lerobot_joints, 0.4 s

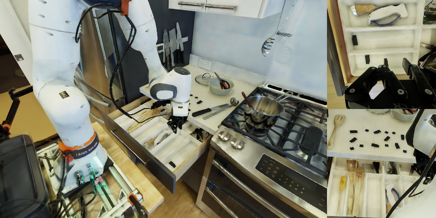R joints -2 18 -15 -147 25 164 53, 411 -154 20, 1 2 -100, 100 -7 1, 38. Camera -77 -525 638, 56 55 -62, 69 -72 -1
{"j1.pos": -1.9, "j2.pos": 18.5, "j3.pos": -15.0, "j4.pos": -147.0, "j5.pos": 24.7, "j6.pos": 164.1, "j7.pos": 53.3, "grip.pos": 43}

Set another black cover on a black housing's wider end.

{"j1.pos": 9.4, "j2.pos": 26.7, "j3.pos": -20.0, "j4.pos": -124.7, "j5.pos": 18.4, "j6.pos": 149.0, "j7.pos": 77.1, "grip.pos": 44}
